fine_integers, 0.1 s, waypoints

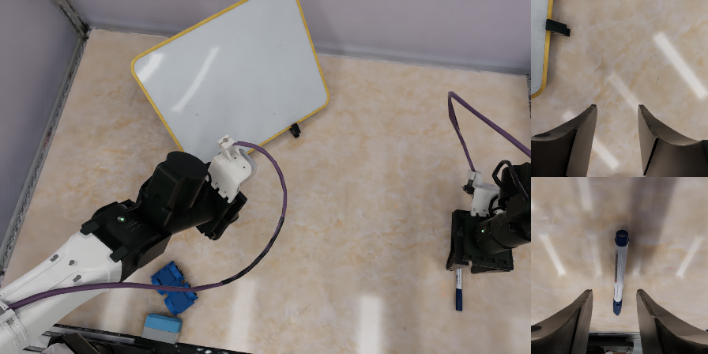R 272 -368 30, -4 1 -100, -1 -100 -1, 46. L 306 105 106, 48 -48 -73, -65 -76 7, 40. Camera 152 6 757, 32 5 -95, 13 -99 -1
27175,-36838,2955,-31308,148,585,4591,30560,10467,10588,25161,-8869,9460,4029

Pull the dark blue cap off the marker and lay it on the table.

27772,-37251,2145,-31341,210,256,4474,30543,10506,10575,25237,-8765,9378,3970
